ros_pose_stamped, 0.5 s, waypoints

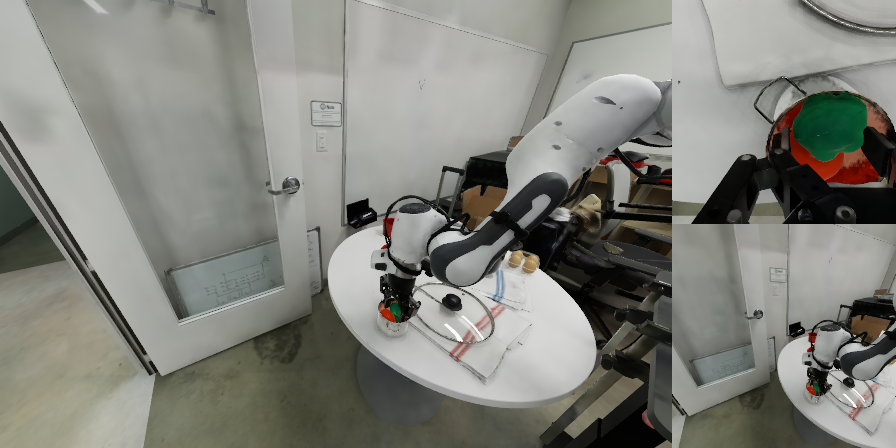R 604 317 53, 0 0 -100, -99 11 0, 57. Camera 345 728 577, 72 -53 -45, -59 -81 1
pose: {position: {x: 0.6038, y: 0.3172, z: 0.0532}, orientation: {x: -0.667, y: 0.745, z: 0.001, w: 0.002}}
gripper: {position: 0.0572}

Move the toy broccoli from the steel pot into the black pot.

pose: {position: {x: 0.6030, y: 0.3148, z: 0.0556}, orientation: {x: -0.669, y: 0.744, z: -0.001, w: 0.001}}
gripper: {position: 0.0105}
